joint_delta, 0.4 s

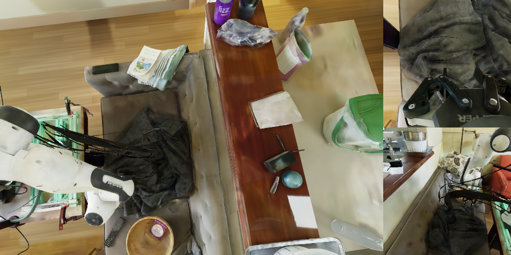R joints 1 31 -28 -144 74 142 -6, 326 -156 270, 9 37 -93, 100 -1 10, 62. Camera 681 -138 1354, 3 21 -98, 99 -13 0

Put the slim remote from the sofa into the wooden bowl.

R414655480586582581521501
